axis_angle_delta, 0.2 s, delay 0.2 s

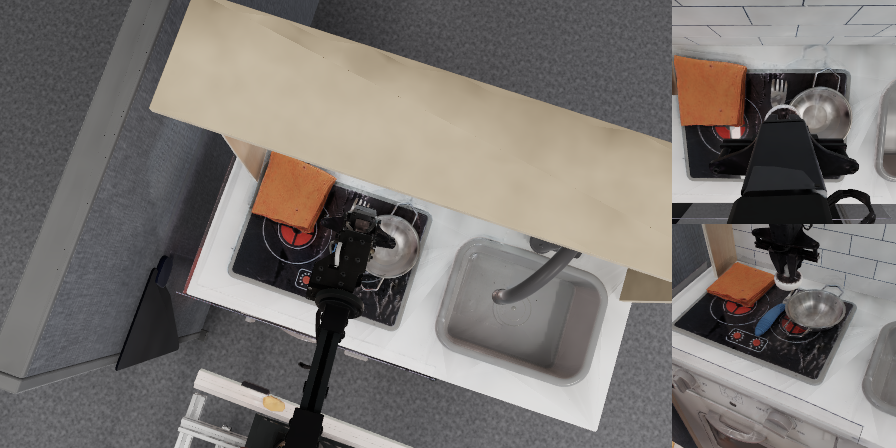R 352 34 101, 27 2 -96, 3 -100 -1, 14. Camera 250 34 918, 12 4 -99, 35 -94 0

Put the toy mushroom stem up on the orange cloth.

position: 1.0 6.4 -0.2; rotation: -0.04 0.02 1.00 7.1; gripper: 0.0
